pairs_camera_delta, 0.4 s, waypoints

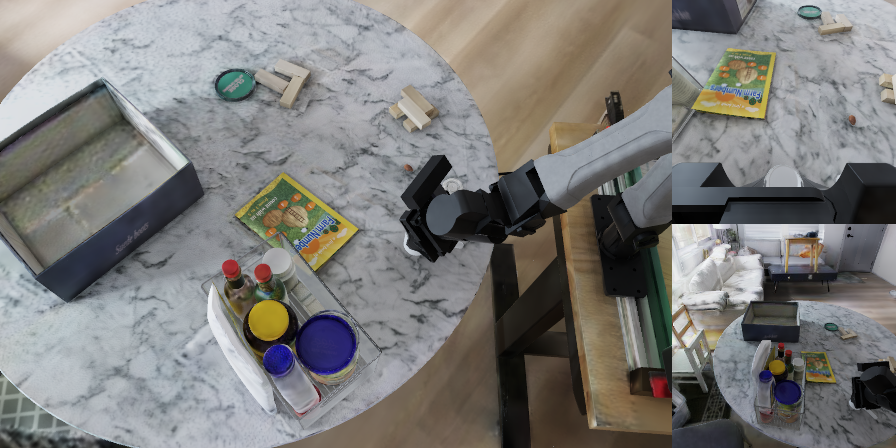R 146 22 958, -57 -5 82, 59 -72 37, 43. Camera 905, -1 -46 -89

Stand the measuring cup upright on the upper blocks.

position x=+1 y=-47 z=-60 rotation rx=-0.5 ry=-2.4 rz=+1.2 grip=-5
